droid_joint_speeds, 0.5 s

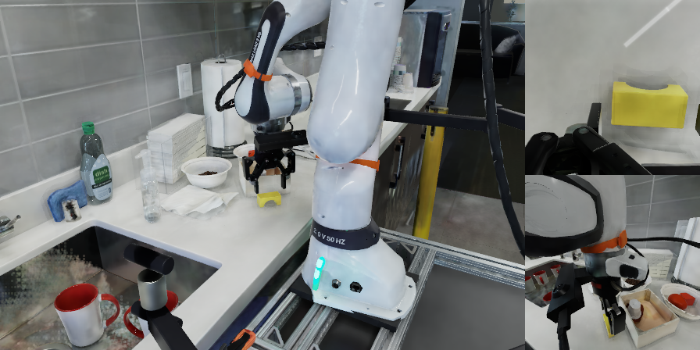R joints 11 -4 -50 -164 -15 159 14, 280 -209 47, -4 -1 -100, 64 77 -4, 74. Camera -239 672 526, 48 -78 -39, -85 -52 0

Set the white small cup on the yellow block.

[0.06, 0.02, 0.03, 0.31, 0.26, -0.27, -0.19, 0.42]
